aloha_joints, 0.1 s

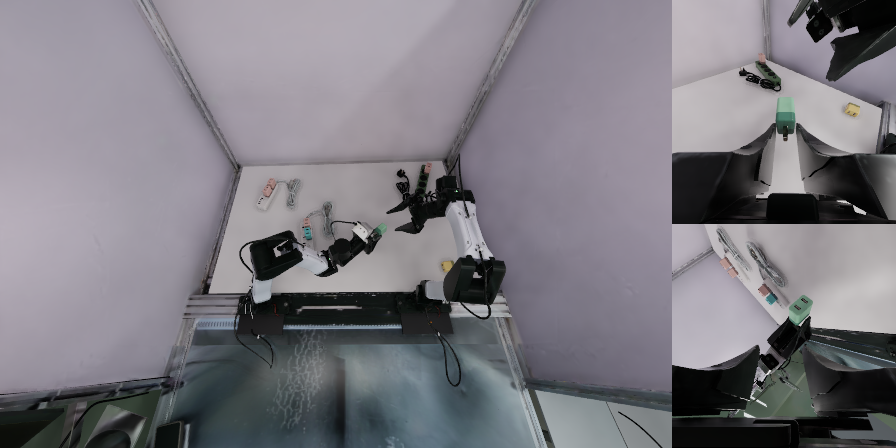R joints -7 76 67 -66 -44 46, 247 -199 229, 28 67 -69, -61 -43 -66, 62. L joints -67 111 44 69 -17 -3, 238 -136 146, 64 -77 3, -77 -64 7, 26. Camera -190 -9 958, 50 3 -86, 0 -100 -4
[-1.171, 1.936, 0.764, 1.197, -0.297, -0.051, 0.31, -0.117, 1.326, 1.170, -1.154, -0.776, 0.809, 0.75]

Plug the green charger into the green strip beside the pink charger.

[-1.072, 1.893, 0.718, 1.244, 0.008, 0.277, 0.13, -0.006, 1.557, 1.413, -1.397, -0.616, 1.000, 0.77]
